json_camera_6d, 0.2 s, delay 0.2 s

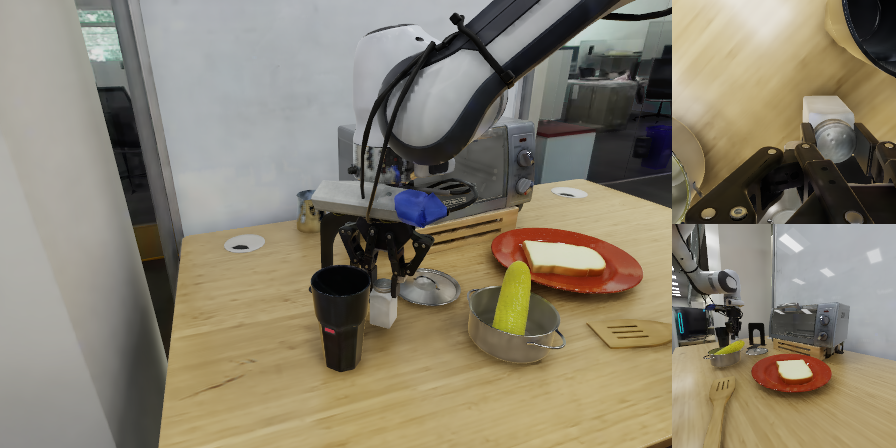R 71 92 598, 3 93 38, -89 -15 43, 33. Camera 407, -3 -91 -41
{"arm": {"position": [0.071, 0.092, 0.598], "rotation": [-0.458, 0.345, -0.819, -0.888, -0.151, 0.434], "gripper": 0.033}}

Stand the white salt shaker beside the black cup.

{"arm": {"position": [0.073, 0.102, 0.607], "rotation": [-0.475, 0.365, -0.801, -0.880, -0.171, 0.444], "gripper": 0.000}}
